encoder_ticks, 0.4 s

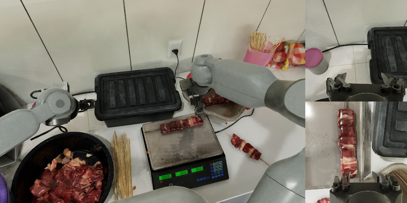R joints 77 51 -133 87 46 -18 -57, 531 -376 170, 10 -10 -99, 99 -2 10, 57. L joints 126 55 -96 -95 -150 27 -55, 624 101 254, 59 -7 -81, -12 -99 0, 88. Camera 72 -49 972, 56 -16 -81, -26 -96 0
2925,2626,540,3043,2570,1843,1399,57,3482,2678,960,963,344,2356,1422,88

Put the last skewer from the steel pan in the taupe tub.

2906,2639,591,3153,2603,1739,1472,57,3482,2678,960,963,344,2356,1422,89
